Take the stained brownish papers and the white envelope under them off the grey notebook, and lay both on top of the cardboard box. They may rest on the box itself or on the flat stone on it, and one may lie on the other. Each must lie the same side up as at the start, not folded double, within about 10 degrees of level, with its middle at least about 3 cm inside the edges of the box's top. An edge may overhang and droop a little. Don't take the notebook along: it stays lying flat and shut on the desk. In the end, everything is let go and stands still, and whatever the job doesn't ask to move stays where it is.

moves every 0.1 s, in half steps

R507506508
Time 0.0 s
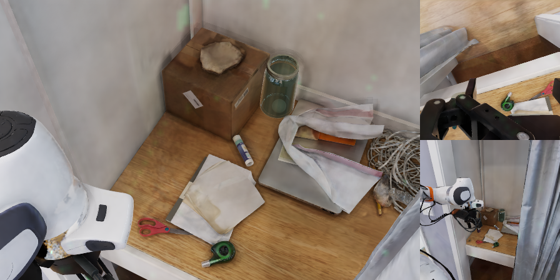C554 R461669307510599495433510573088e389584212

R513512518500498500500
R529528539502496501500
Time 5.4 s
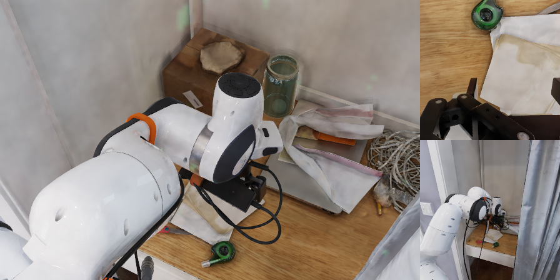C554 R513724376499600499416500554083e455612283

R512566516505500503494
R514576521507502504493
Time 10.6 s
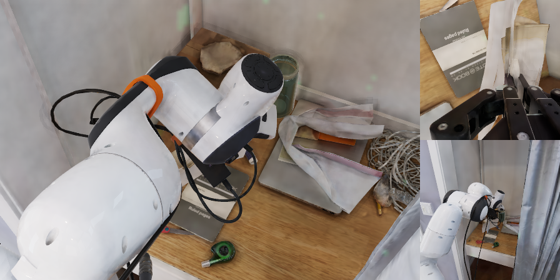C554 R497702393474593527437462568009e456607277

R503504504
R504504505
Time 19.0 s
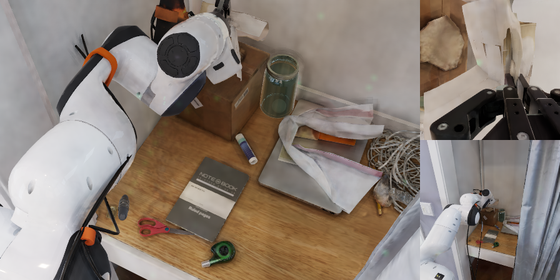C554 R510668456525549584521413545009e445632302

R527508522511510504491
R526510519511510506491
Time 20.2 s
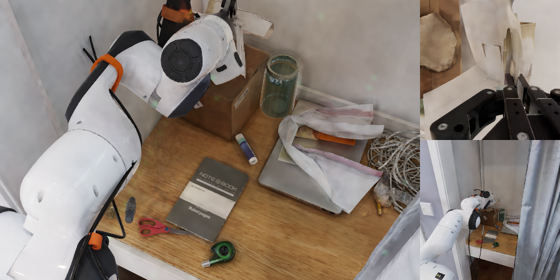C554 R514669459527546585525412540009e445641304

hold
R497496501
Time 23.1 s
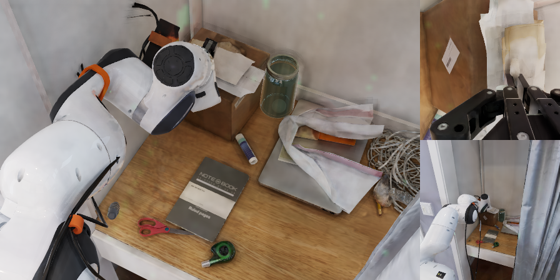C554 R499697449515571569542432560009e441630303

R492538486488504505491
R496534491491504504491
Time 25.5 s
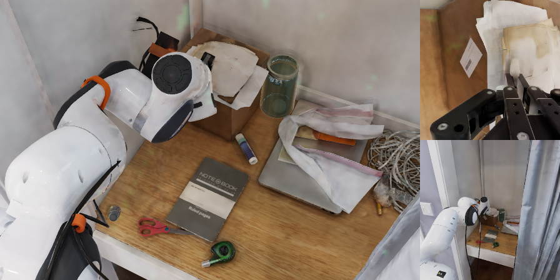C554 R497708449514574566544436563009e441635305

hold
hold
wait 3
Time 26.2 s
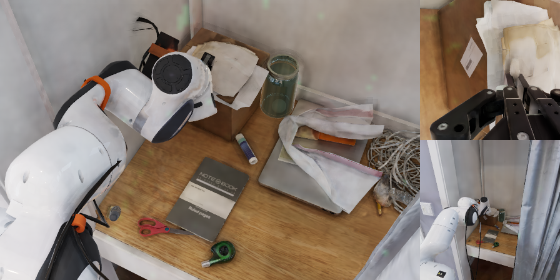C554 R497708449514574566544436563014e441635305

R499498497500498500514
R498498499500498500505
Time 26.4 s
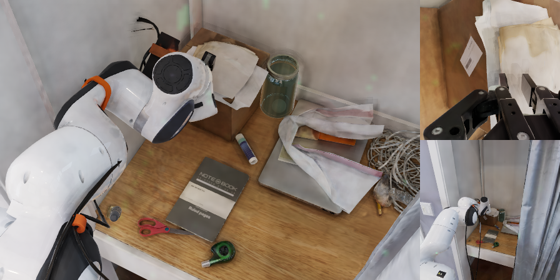C554 R498708448515574565544436563023e441635305

R496498498
R496498500
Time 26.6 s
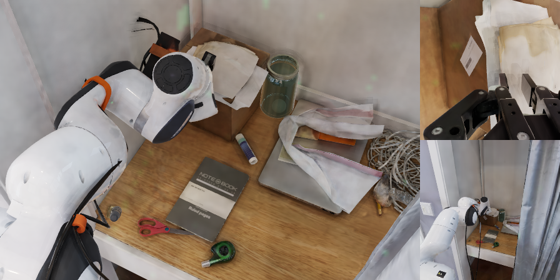C554 R498708448515574565544436563023e441635305

R496498500
R496498498
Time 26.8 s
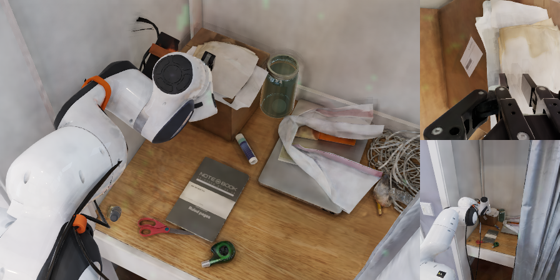C554 R497708449514574566544436563023e441635305

hold
hold
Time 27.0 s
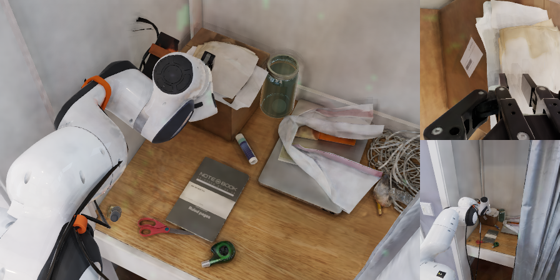C554 R497708449514574566544436563023e441635305

hold
R497494496
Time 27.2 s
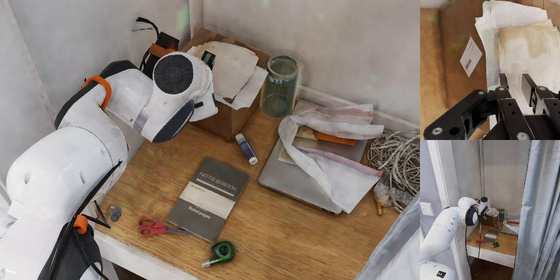C554 R497707449514574566543436563023e441635305

R497492494
R494480490
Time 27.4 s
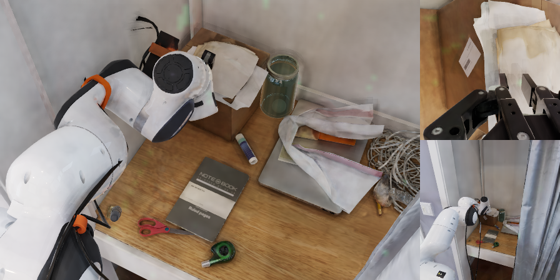C554 R497707449514574566543435563023e441635304

R491472484
R490458472497500501514
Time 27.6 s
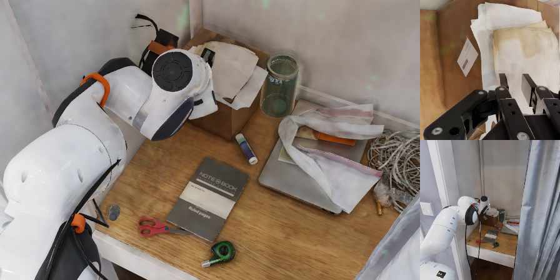C554 R497704448514574566543435563025e441633304

R489448462498498499514
R490438447496498498526
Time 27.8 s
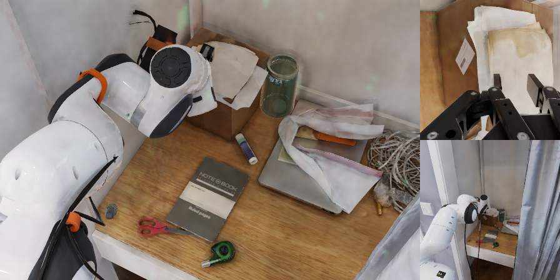C554 R497700447514574566542435563037e440629302

R492432432497498496516
R494430419496496495532
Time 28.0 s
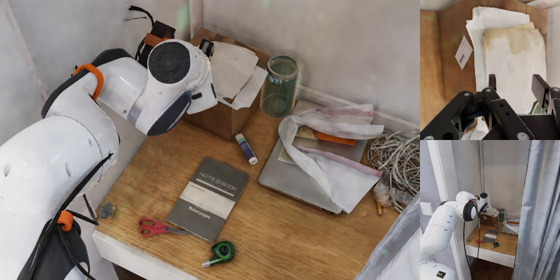C554 R497695443514574566541435564051e440623300

R494428410496496495523
R495434413498496495528
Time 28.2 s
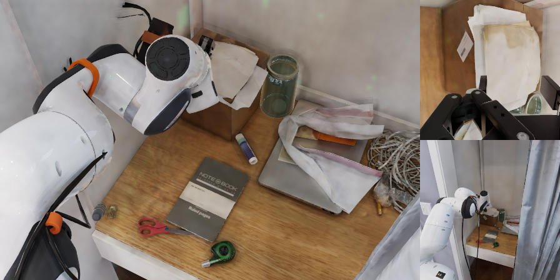C554 R497689439514574565539435565069e439616296

R496440416498498495518
R496456432500498496515
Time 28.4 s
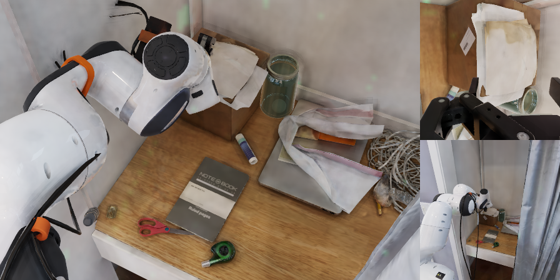C554 R497684433514575565537435567083e439610291

R498468446499500497506
R499484465501502498505
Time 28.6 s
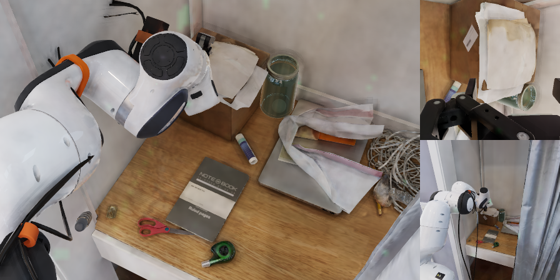C554 R496681430514575565536435567088e438606288

R500496479
R503502490
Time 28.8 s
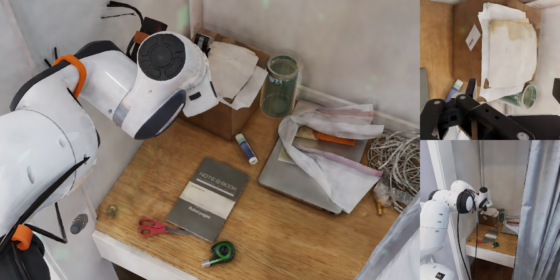C554 R496681428514575564536436568088e437605287

R506502494
R508500498
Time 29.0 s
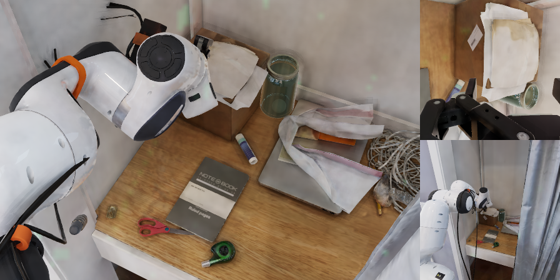C554 R495682428514576564536436568088e437605287

R509496500505504498500
R507496499
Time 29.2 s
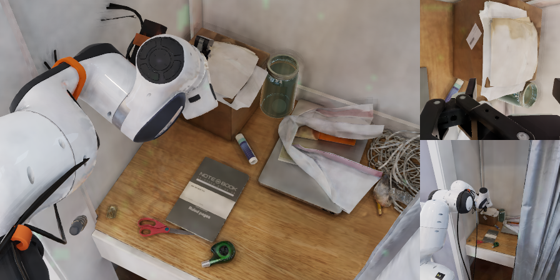C554 R496682428515575565536435567088e437605287

R504498500
hold
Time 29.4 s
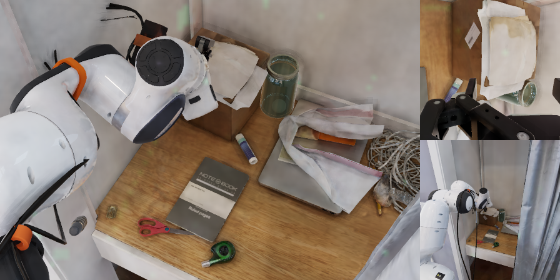C554 R496681428515574565536434566088e437605287

hold
hold
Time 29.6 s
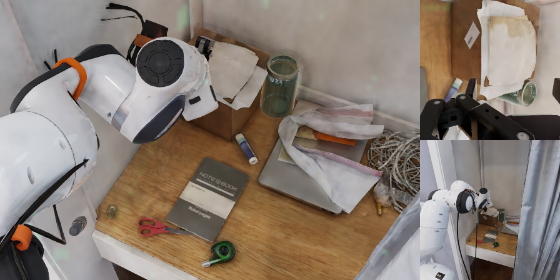C554 R497681428515574565536434566088e437604287

hold
hold
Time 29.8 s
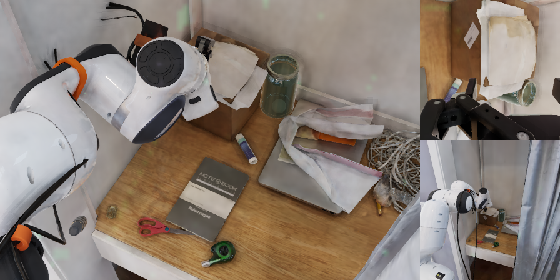C554 R497681428515574565536434566088e437604287

hold
hold
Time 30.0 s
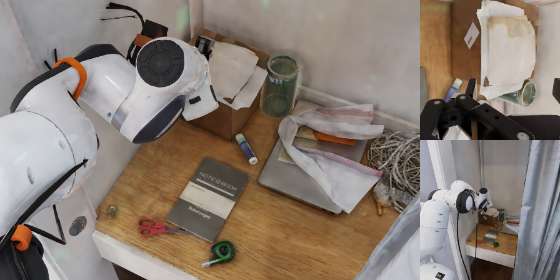C554 R497681428515574565536434566088e437604287

hold
hold
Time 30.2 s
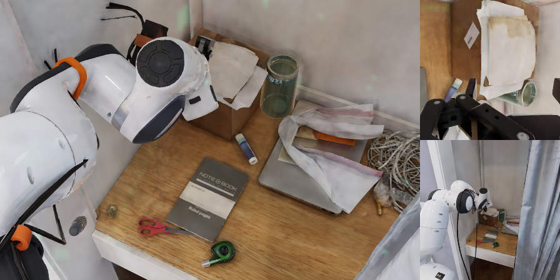C554 R497681428515574565536434566088e437604287

hold
hold
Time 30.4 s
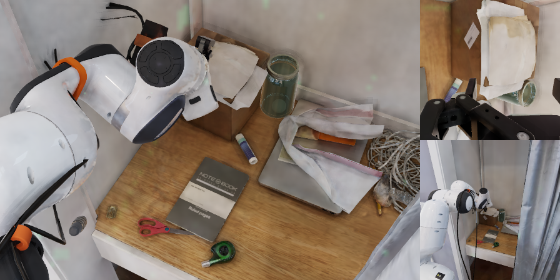C554 R496681428515574565536434566088e437604287

hold
hold
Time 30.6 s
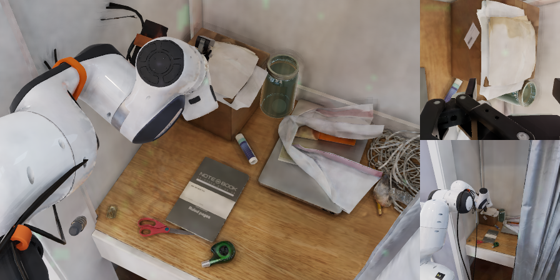C554 R496681428515574565536434566088e437604287

hold
hold
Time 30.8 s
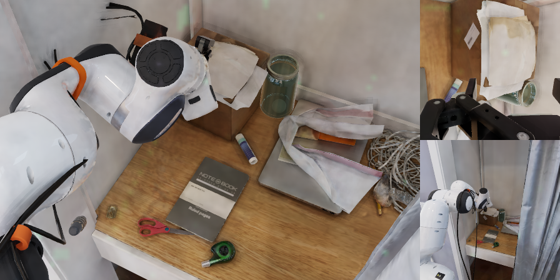C554 R496681428515574565536434566088e437604287

done
